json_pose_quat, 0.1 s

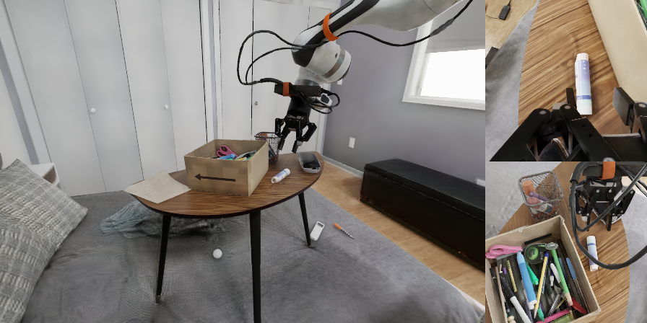R 604 99 97, -14 49 -86, 92 38 6, 45. Camera 32 611 298, 82 -49 -30, -52 -85 -3
{"arm": {"position": [0.604, 0.099, 0.097], "rotation": [0.201, -0.529, -0.806, -0.170], "gripper": 0.045}}

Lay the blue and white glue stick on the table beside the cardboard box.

{"done": true}
